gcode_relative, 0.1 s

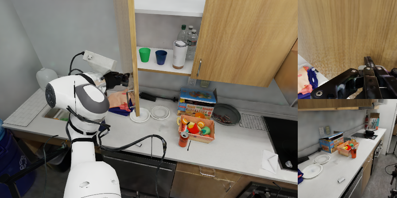R 446 208 694, 88 -33 -34, -35 -94 0, 0. Camera -143 -23 1122, 72 16 -67, 22 -98 0

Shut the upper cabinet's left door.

G91 G1 X6.8 Y-10.8 Z0.0 A0.0 B0.0 C0.3 S0.1
